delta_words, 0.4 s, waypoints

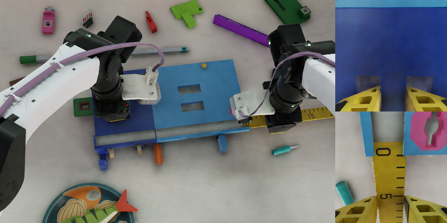R 252 810 348, -1 100 1, -15 -1 99, 25. L -77 817 372, 10 99 5, 15 4 -99, 21. Camera 859, 4 91 41, 100 -4 0

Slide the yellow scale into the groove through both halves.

R left 6 up 1 near 1 tipaway 0 close 3 L close 21
